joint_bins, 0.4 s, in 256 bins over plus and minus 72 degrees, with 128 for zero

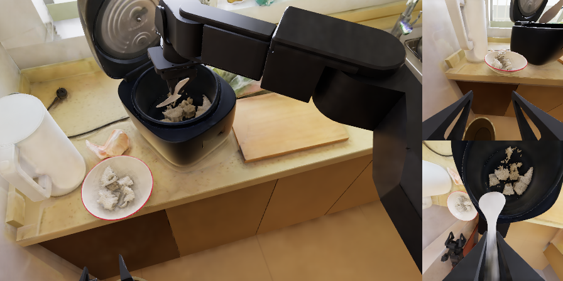R joints -92 3 89 -54 -100 -43 84, 578 20 291, -1 14 -99, 15 -98 -14, 16. L joints -28 1 10 119 4 -5 -15, 307 253 89, 97 7 -24, 7 -100 0, 70. Camera 113 71 773, 54 -15 -83, -27 -96 0

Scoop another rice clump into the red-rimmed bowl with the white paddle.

138 122 128 150 117 129 123 0 128 128 128 128 128 128 128 180
